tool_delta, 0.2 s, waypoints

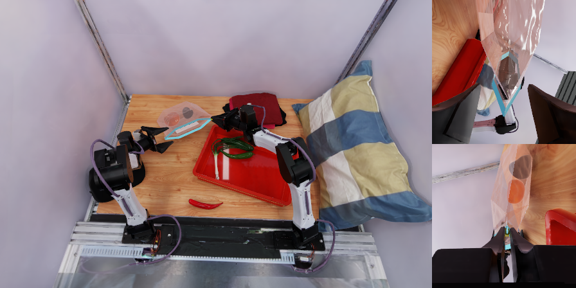R 2 850 672, -69 31 65, 18 95 -27, 6. L -216 867 586, 68 19 71, -19 -89 42, 70. Camera 995, 1 85 53, 100 -1 0

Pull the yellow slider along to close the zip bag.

R500500500500500500494 L506501513500504498501
